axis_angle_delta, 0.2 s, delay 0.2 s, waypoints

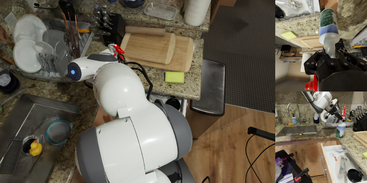R 666 -118 353, 55 -54 -64, 71 70 2, 41. Camera 48 -5 1073, 47 -18 -87, -38 -92 -1

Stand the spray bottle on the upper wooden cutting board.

position: 2.9 -4.0 5.6; rotation: -0.95 -0.25 -0.17 2.2; gripper: 0.2
